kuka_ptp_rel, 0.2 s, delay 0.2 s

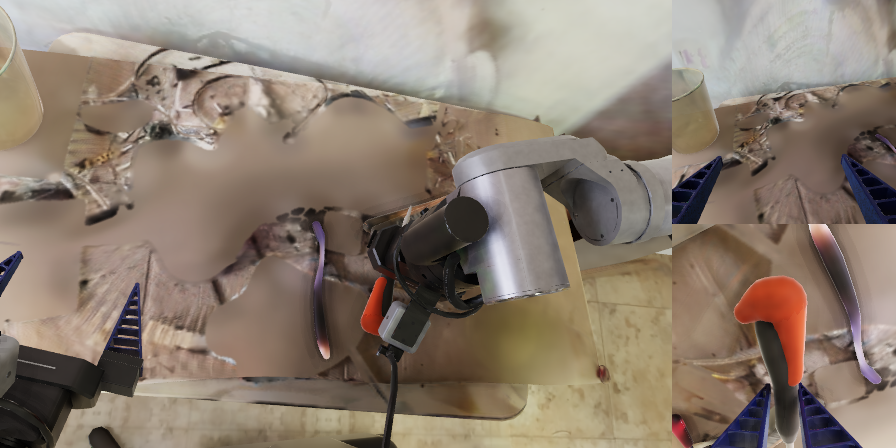R joints -76 -36 80 -115 -64 84 -146, 268 -40 72, 0 0 -100, 44 90 0, 24. L joints 66 47 11 -136 9 -16 62, 241 314 203, 92 -27 -28, -29 -96 -2, 103. Camera 137 198 694, 30 -25 -92, -7 -97 24

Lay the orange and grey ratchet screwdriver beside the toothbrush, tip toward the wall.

R: PTP_REL {A1 -10.65, A2 1.74, A3 11.12, A4 0.81, A5 -4.56, A6 -11.20, A7 -2.58}
R: GRIP(0.0)
